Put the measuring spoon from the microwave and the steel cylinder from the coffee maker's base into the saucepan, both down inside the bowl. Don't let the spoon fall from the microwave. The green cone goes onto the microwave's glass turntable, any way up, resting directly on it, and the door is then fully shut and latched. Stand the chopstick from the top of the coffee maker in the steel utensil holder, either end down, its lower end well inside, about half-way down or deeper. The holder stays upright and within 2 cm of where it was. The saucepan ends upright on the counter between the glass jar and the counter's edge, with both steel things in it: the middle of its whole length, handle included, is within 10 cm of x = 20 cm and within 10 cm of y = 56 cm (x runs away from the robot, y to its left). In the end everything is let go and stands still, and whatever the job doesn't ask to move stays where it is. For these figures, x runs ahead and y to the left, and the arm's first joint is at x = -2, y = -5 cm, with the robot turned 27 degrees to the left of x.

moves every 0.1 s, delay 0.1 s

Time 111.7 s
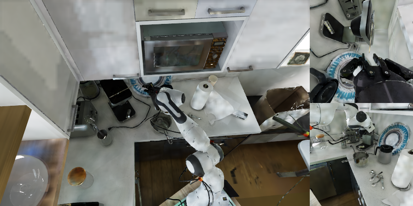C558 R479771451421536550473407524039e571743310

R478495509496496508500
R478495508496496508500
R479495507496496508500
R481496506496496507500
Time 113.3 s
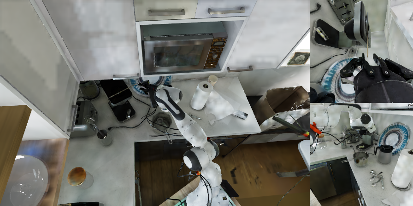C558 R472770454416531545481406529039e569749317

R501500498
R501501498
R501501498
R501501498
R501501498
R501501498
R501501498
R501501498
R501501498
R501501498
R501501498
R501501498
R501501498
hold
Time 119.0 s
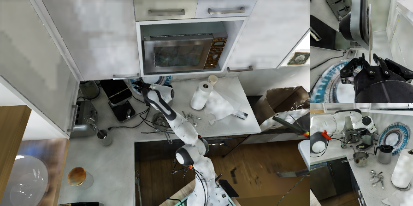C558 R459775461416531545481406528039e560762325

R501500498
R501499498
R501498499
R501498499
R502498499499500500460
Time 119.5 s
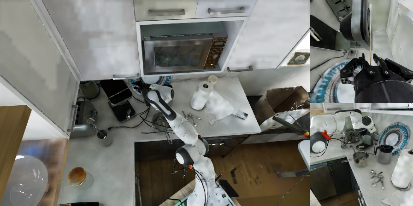C558 R459776461416531545481406528039e560762325

R502498499499500500460
R501498499499500500464
R501499499499500500474
R500500499500500500483
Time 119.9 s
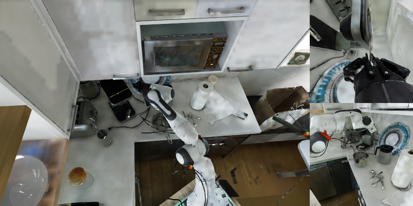C558 R459775461416531545480406529006e560762325

R500501499500500500493
R500502500500500500495
R500502500500500500495
R500502500500500500495
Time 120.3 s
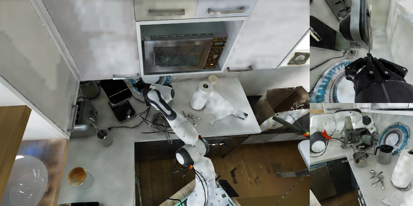C558 R459775461416531545481406529005e560761325

R500502500
R500502500
R500502500
R500502500
R506486490
R512469480
R518465468
R522463459
R524469452
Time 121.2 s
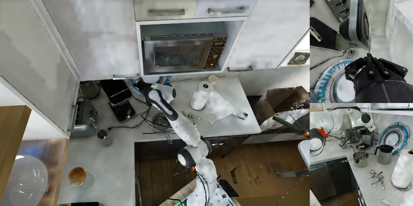C558 R462769457417531545480406529005e562756321

R520480459
R514484457502499498495
R509484455504498496495
R505480451506498495495
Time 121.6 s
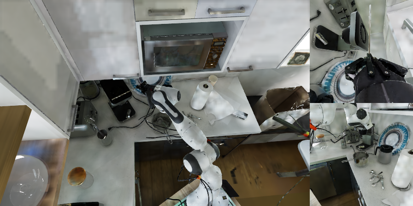C558 R468763446417532545479407529005e568744311

R504480460506498496495
R497478461509498494495
R490476462511497492495
R484475462513496490495
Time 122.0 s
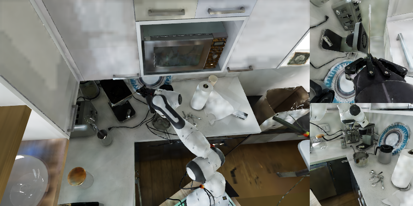C558 R468760434417535544473407524005e570737301

R478473463515496488495
R473472465516496486495
R473474470515496488495
R471474472515497488495
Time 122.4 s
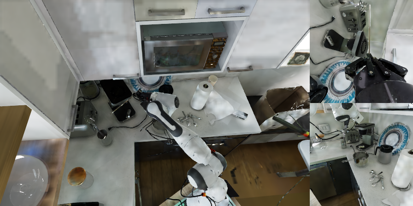C558 R463755423419541543460409510005e569734293

R470474474516497488495
R472475479514497490495
R469475477514496490495
R468475476515496489495
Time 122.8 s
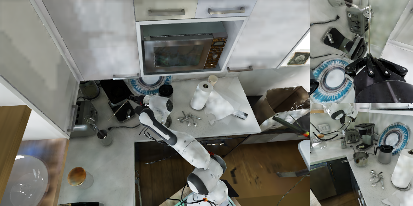C558 R454751412423546545446416494005e568732288

R472477480513496491495
R469477478514496491495
R467478476515495490495
R471479480513496491495
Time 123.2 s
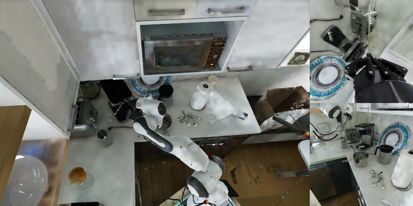C558 R447749405427550546437425482005e567732286

R468480478513494491495
R466480477514493490495
R470481481512494492495
R466482478512493491495
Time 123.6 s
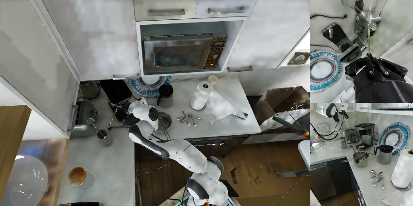C558 R439749397431554548429437469005e565732285

R464484477512492490495
R467484481511493491495
R464487480511492490495
R461490479511492489495
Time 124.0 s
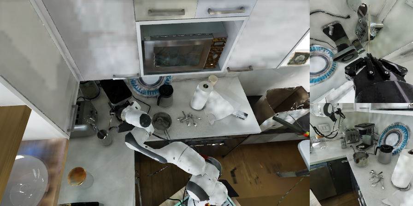C558 R431750387435557550424452456005e564732283

R463490483510492491495
R459492482510492490495
R457494481510491489495
R459494484509492491495
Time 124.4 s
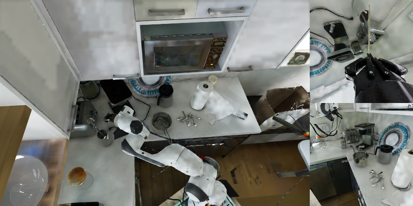C558 R425752380439561551422466447005e562732283

R456494482509491491495
R457495483510491491495
R459494484509491491495
R466491491507494495495
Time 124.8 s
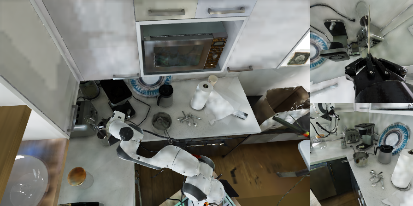C558 R417755372443564552423482438005e558734284

R469490494506494496495
R472489496506495496495
R472489495506495496495
R472489495505494497495
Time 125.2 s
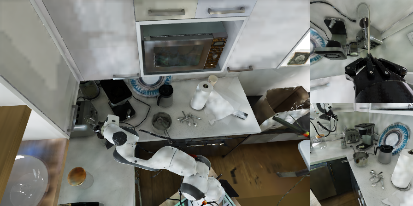C558 R412757367446565553425492434005e554736285

R473488495504495498495
R476488497504495498495
R477488498504495498495
R477488498504495498495
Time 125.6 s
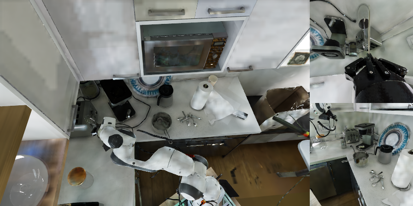C558 R410758365447566554426496433005e552737286

R477489498504495499495
R478488499504496500495
R481488501503496500495
R483487502502497501495
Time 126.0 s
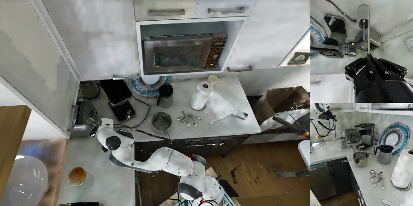C558 R408759364448566554428499431005e551737286

R484486503502497501495
R484485503502497502495
R484486502502497502495
R485485502502498502495
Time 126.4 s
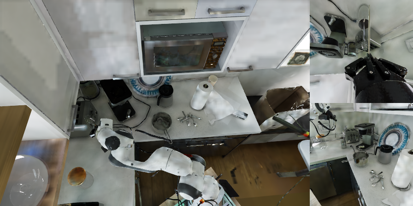C558 R407759364448566554428500430005e550738286

R489483503502499502495
R494481504501500503495
R498482504501500503495
R501486503
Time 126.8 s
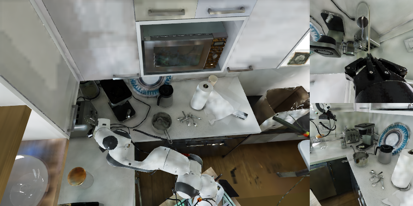C558 R403758364447565553430500429005e547740288

R502493501
R502499499
R501502498
R501503498
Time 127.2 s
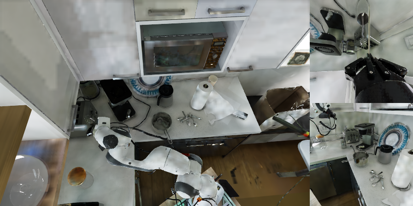C558 R403755365446564554429500429005e547740288

R501503498
R501502498
R501502498
R501502498
R501502498
R502502498
R501501498
R501500498
R502499499
R502499499
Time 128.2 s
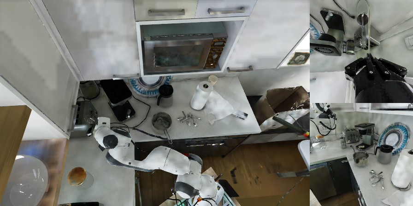C558 R403756364446565554429500429005e547740288

R502499499
R502499499
R502499499
R494501509506500505495
R486503520512500510495
R480513529516501514495
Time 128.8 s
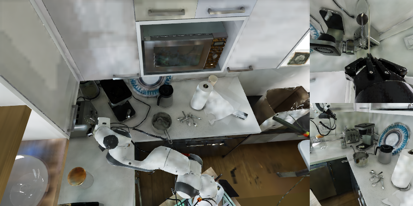C558 R402755365444563554430500429005e547740288

R477524532517501516495
R480538522511500512495
R483547510506499507495
R487537502503499504495
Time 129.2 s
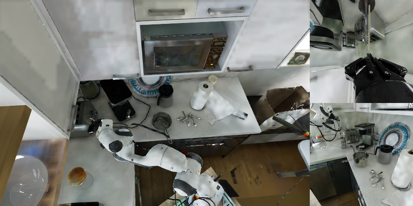C558 R399762373438547563429500430005e546741290

R490535498502499503495
R491536497502500502495
R492537497
R492543498
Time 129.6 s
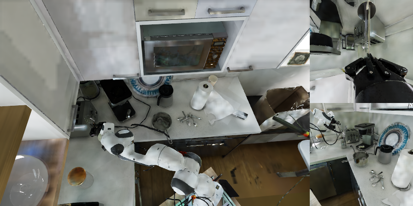C558 R398775374438546564429500430005e544743291

R491547498
R491547498502498502495
R490536498501498502495
R490531498501498502495
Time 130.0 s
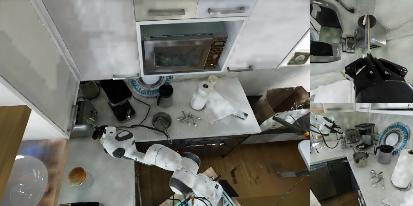C558 R399788374438546564428500430005e542744292

R490525498
R490523497502498502495
R490521497
R490519497
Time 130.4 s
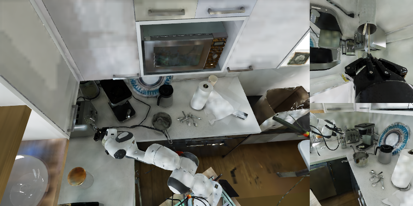C558 R399794374438546564428500430005e541746292

R490516497
R490515497
R490514496
R490514496
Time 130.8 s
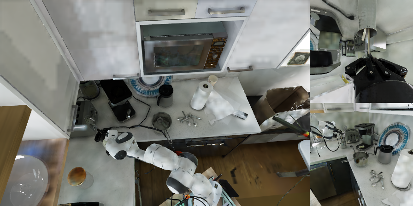C558 R399798374438545564428500430005e540746293

R490514496
R490511497
R490508497
R490505497
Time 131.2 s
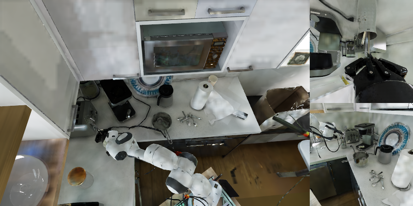C558 R399801374438545564428500430005e539747293

R489504496
R489504496
R490503497
R491501500
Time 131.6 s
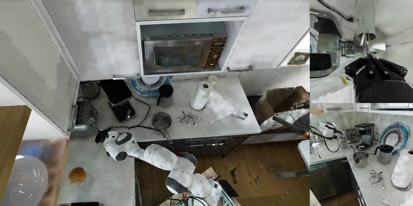C558 R398802372437545563429500429005e539747293

R493499502
R495497503
R497498503
R499498502
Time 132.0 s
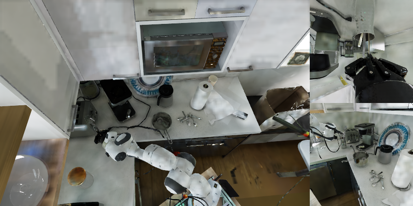C558 R396802373436544563430500429005e537748293

hold
hold
hold
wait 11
R501501499500500500521
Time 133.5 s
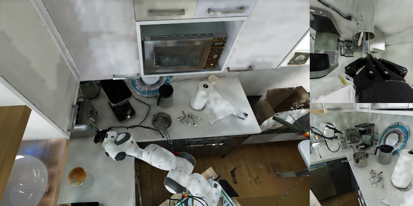C558 R396802373436544563430500429005e537749293

R501501499500500500521
R501501499500500500520
R501501499500500500511
hold
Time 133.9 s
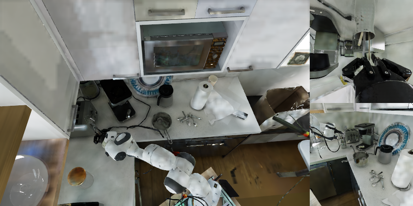C558 R396802373436544563430500429025e537749293

hold
hold
hold
hold
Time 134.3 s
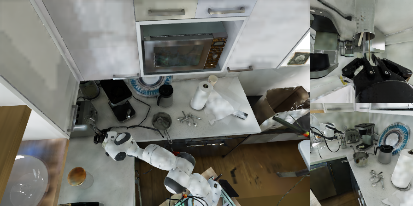C558 R396802373436544563430500429026e537749293

hold
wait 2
R514486486
R528473472
R541471468498503499530
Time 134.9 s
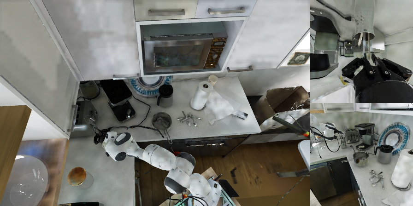C558 R397801372436544563430500429026e538747292

R551473469497506498530
R556481473496508497527
R559498485494512496518
R559510495492514495509
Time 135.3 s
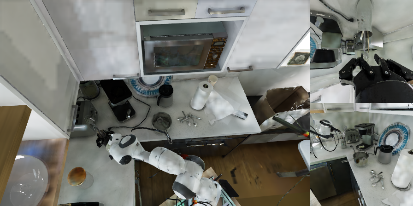C558 R409792365438545564428498431056e549738285

R558519503491516494500
R544516504493512495500
R543517508494512494500
R544517511493513494500
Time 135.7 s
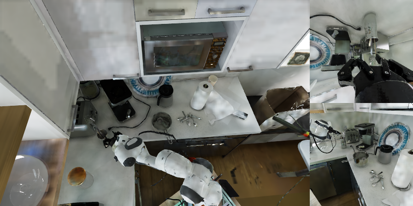C558 R422797366447552567420495441057e556734281

R548519514492514494500
R538514510494511495500
R536515514494511495500
R535517519494512494500
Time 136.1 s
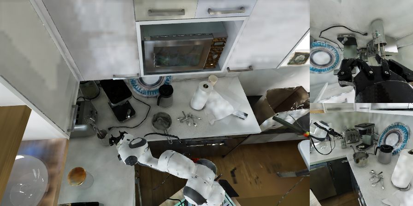C558 R431802370455557569414494450057e559732280

R537521525493514494500
R528517520494511495500
R523519525494510495500
R519521530494510495500
